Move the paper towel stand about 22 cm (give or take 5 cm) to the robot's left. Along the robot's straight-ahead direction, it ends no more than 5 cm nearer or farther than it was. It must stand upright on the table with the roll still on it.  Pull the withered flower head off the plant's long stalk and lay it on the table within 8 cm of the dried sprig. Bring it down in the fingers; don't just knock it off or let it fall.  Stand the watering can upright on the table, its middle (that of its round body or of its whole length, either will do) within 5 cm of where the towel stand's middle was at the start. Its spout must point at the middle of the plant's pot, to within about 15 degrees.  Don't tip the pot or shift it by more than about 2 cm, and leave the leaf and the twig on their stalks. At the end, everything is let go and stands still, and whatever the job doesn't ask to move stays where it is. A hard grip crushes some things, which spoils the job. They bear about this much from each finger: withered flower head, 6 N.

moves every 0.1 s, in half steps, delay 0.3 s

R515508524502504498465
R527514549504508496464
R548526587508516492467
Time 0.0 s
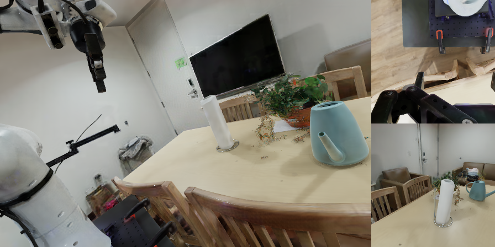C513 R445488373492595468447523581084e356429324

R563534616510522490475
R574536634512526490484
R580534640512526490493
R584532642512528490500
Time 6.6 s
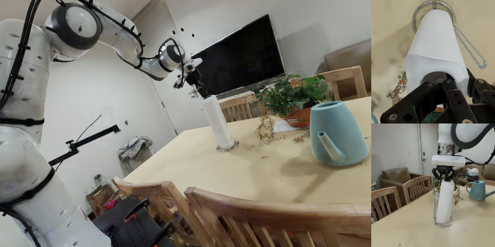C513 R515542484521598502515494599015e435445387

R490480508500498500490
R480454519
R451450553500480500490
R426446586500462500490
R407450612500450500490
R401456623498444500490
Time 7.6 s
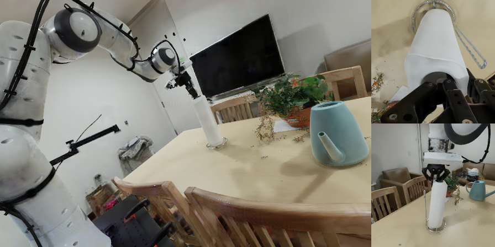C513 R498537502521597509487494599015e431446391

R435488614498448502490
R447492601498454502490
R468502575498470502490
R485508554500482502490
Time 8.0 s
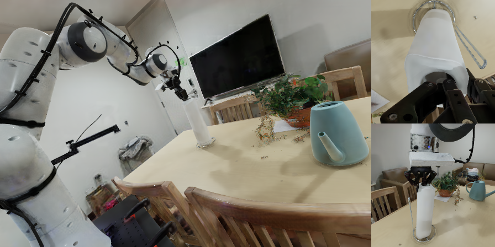C513 R483538518518597514459494591015e430451398

R497514538500490502490
R501516530
R503504524
R501504520
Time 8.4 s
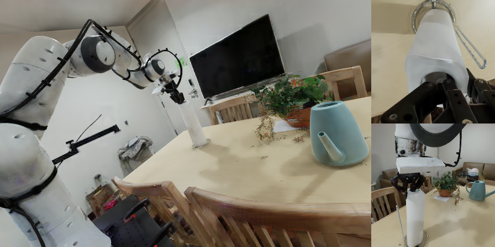C513 R478542526516598515449495586015e429457403

R498504516
R498504514
R498504514
R498504514
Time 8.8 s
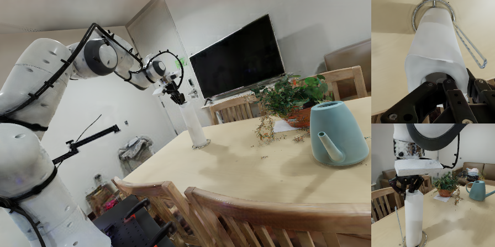C513 R478542528516597516448495585015e429458404

R498504512
R498504508
R498504506
R498502506498500504530
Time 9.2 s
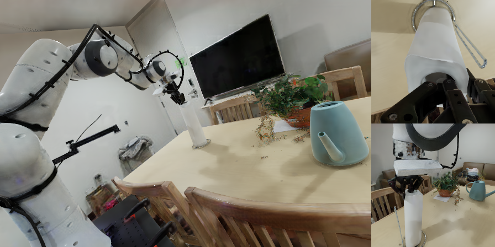C513 R478542528516597516448494585015e429459404

R498502506498500504530
R498502506498500504530
R498500506498500504522
R498496504498498502513
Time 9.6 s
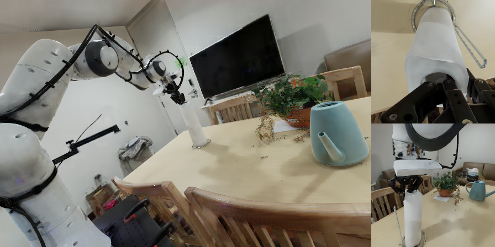C513 R478542529516597516448494585023e429460405

R500488504500500500506
R500486502
R498488500
R498494498
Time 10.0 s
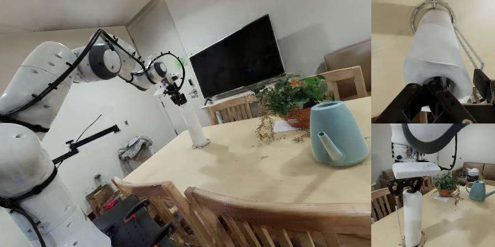C513 R478544529515598515448495585044e430462406

R498498496
R498498494
R498500494
R498498494
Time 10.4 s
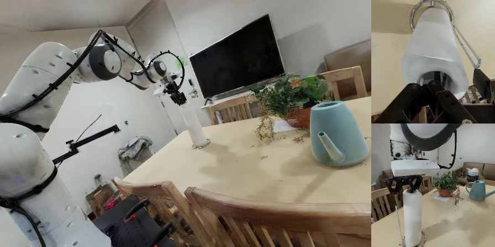C513 R478543530515598515448495585045e430462406

R498500494
R498500494
R498500494
R498500494
R498500494
R498498494
R500498496
R502498496
R502498498
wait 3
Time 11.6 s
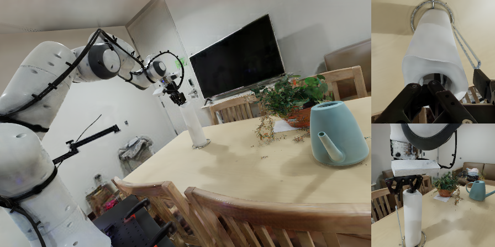C513 R478542529515598515448495585045e429461406

R498472498
R492442492
R490408484
R487384472
R513400444496506502500
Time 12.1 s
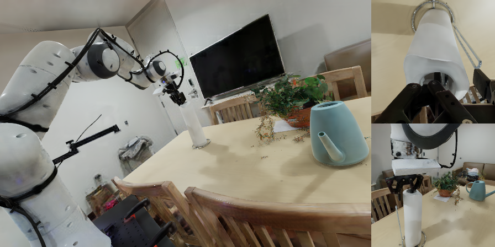C513 R478540529515598516448494585045e429459405

R540426417496514502500
R571470396496520502500
R591504384496526502500
R599522381496528502500
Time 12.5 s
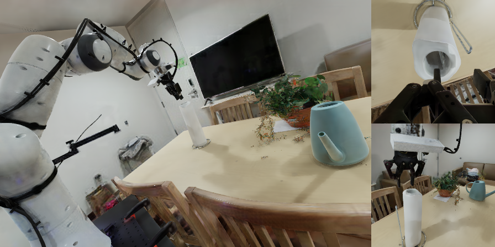C513 R479524525516597516451494587045e428452400

R597528387498530500500
R593524392498530500500
R589520396500530498500
R587516400500530498500
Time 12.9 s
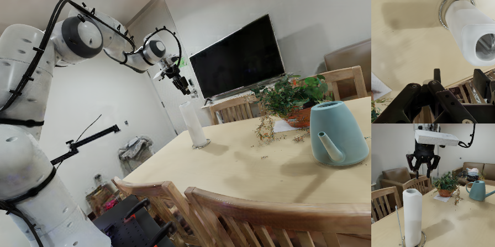C513 R495525506517598510464496593045e430446392

R589516402500528498500
R589516404500528498500
R592516406500528498500
R594516408502528498500
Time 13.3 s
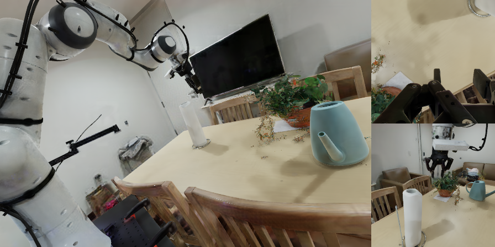C513 R511528488519598506479498598045e433443386

R594516410502528498500
R594516412502528498500
R594518414500528498500
R596518417500528500500
